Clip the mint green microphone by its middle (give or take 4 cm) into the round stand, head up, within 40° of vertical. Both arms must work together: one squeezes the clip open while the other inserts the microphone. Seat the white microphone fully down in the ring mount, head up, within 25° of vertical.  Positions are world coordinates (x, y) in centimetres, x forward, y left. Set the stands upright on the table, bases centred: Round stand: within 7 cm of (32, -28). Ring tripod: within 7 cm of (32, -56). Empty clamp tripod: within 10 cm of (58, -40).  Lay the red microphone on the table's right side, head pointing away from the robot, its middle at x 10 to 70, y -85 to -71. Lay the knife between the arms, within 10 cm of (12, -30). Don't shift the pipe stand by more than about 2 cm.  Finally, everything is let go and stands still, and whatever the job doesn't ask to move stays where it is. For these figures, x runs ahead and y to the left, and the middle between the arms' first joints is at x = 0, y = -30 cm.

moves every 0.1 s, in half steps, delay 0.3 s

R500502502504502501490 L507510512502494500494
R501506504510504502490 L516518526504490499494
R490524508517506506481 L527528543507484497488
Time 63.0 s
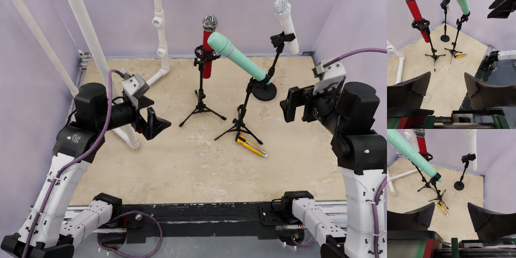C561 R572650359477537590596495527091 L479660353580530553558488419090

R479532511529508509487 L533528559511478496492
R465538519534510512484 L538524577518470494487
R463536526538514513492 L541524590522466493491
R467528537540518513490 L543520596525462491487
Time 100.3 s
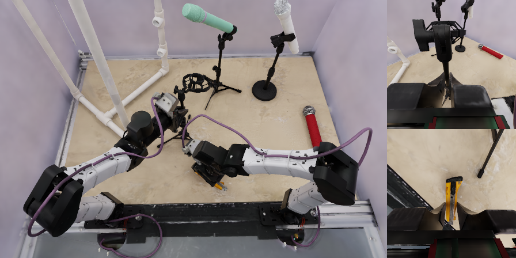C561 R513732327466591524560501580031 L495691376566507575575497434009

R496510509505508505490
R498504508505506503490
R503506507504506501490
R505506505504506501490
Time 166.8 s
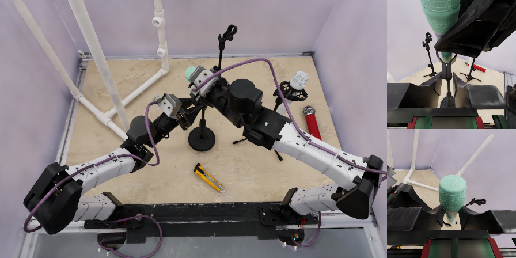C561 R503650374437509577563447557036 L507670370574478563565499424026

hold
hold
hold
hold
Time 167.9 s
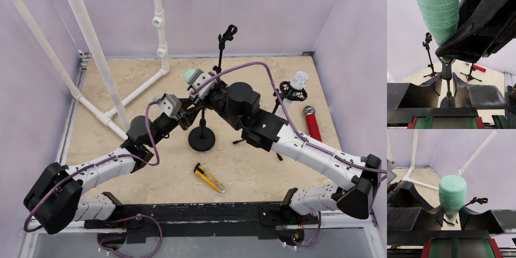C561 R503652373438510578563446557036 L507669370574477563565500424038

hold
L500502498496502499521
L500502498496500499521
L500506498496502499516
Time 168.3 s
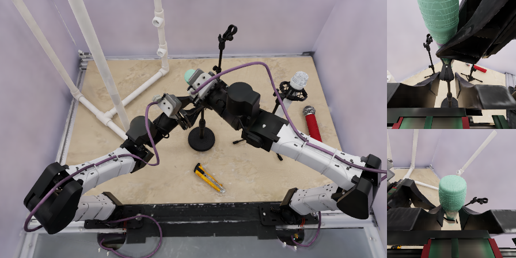C561 R503652373438510578563447557036 L507669370574477564565501424038

L502536499488502507500
L504552499483502512500
L504554499483502512500
L504552499483502512500
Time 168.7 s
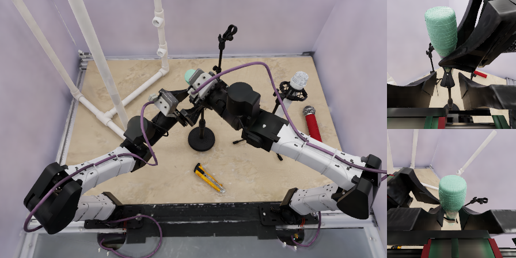C561 R503652373438510578563447557036 L506663370572468562566502425058

R500498500500500500529 L504546499485502511500
R500498500500500500529 L502540499490502508500
R500498500500500500528 L503530497492502506500
L502516499
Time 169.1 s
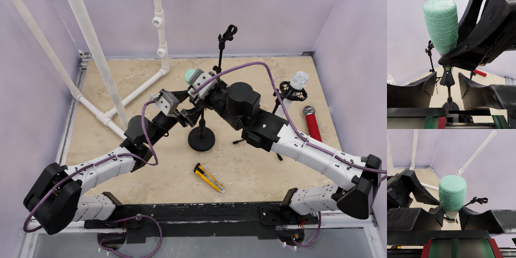C561 R503652373438510578563447557036 L506666370573473563566500425058

R498504501
R498506501 L502496499
R498504501 L500494498
R512504482 L488498489
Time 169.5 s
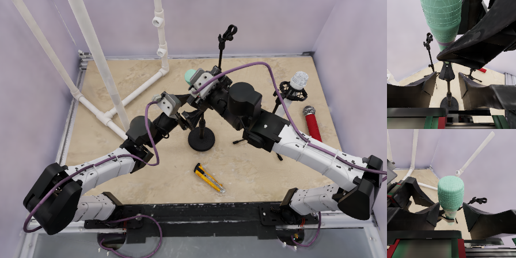C561 R503651373438509578563447556064 L506670370573478564566499425058

R529502464 L476502478
R546500443 L459508464
R563498433 L449508455
R562500438 L450512458
R555512447495504495500 L458516461
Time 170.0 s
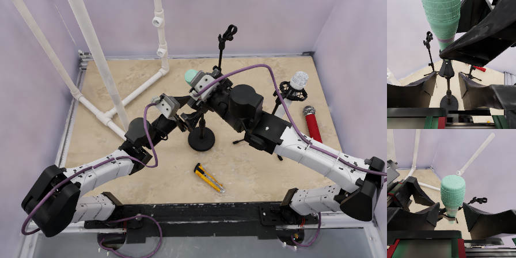C561 R505651369436508577562447557064 L504671367573478564566499425058

R542526462494504492500 L468520472
R531536472493506488500 L474524478
R519538488493506488500 L481522483
R511534496493504488500 L485522486
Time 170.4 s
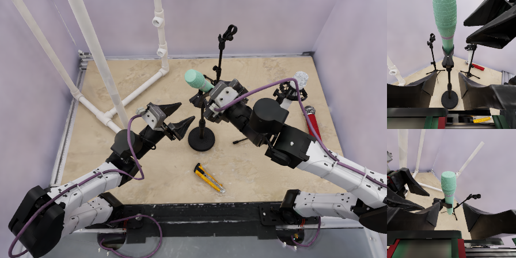C561 R513645359436503576564448557064 L496671361572475564566499425058

R507532504494504490500 L494518492
R505528505494504490500 L497518497
R505526505496504493500 L502514500
R505522505496504493500 L501514502
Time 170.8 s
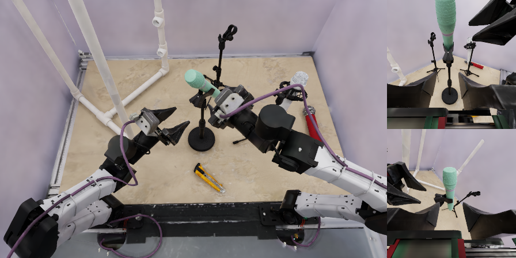C561 R515647356436505577564448557064 L493672358573475564566499425058

R505520505496504493500 L501512502
R503514505497502495500 L501512502
R501510504 L501510502
R499504504 L500510502
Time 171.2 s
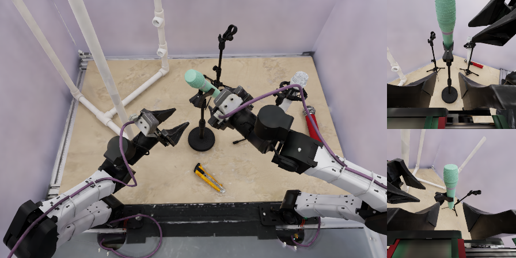C561 R516649356437508577563447557064 L493672358573475564566499425058

L500508502
L500506502
hold
hold
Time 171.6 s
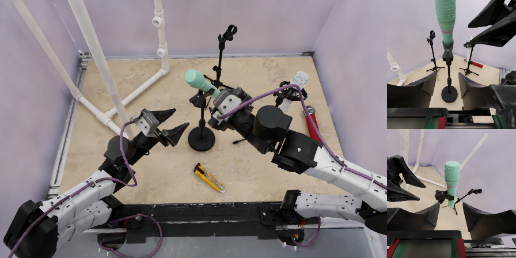C561 R516650356437509577562447557064 L493673358573476564565499424058

hold
hold
hold
hold
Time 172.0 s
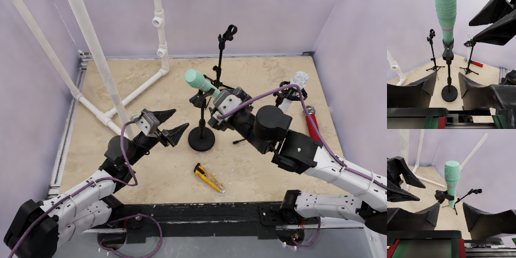C561 R516650356437509577562447557064 L493674358574477564565499424058

hold
hold
hold
hold
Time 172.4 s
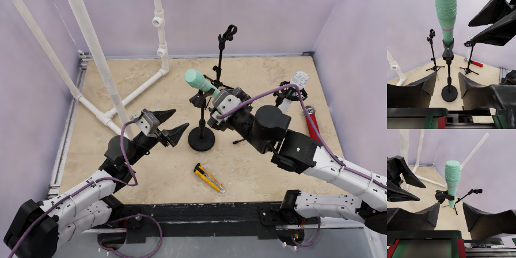C561 R516650356437510577562447558064 L493674358574477564565499424058

hold
hold
hold
hold
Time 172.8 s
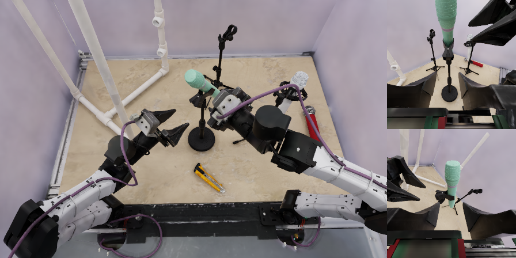C561 R516650356437510577562447557064 L493674358574477564565499424058

hold
hold
hold
hold
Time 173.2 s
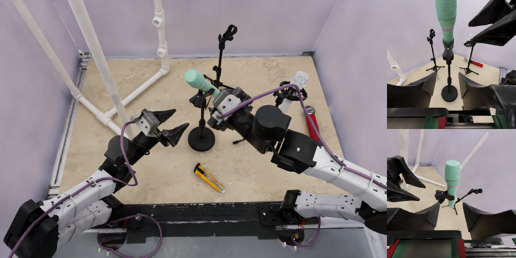C561 R516650356437510577562447557064 L493674358574477564565499424058

done
